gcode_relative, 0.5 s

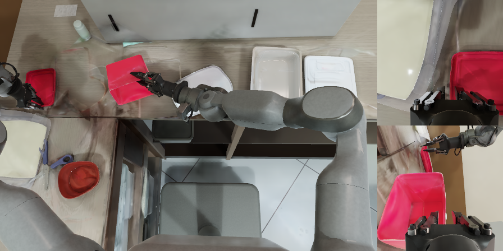R 580 259 115, 42 90 -12, 16 5 98, 29. L 511 647 15, 0 0 -100, 99 15 0, 21. Camera 148 4 918, 30 7 -95, 2 -100 -7

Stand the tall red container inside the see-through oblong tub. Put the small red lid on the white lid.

T1 G91 G1 X0.5 Y1.2 Z0.2 A-0.1 B0.1 C0.0 S0.0
T2 G91 G1 X0.2 Y-1.1 Z-1.9 A0.0 B-0.4 C0.0 S0.0
